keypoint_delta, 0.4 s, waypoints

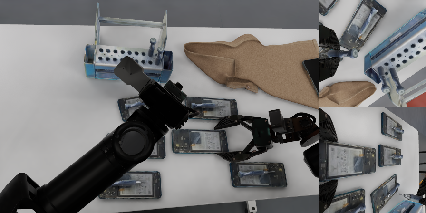R 303 883 280, -85 53 -2, -3 0 100, 74. L 143 761 364, 20 84 50, 59 -51 63, 13. Camera 889, 14 91 39, 99 -15 0

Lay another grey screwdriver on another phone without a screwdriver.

R500500500499500519500500481 L552536460515520454543502461
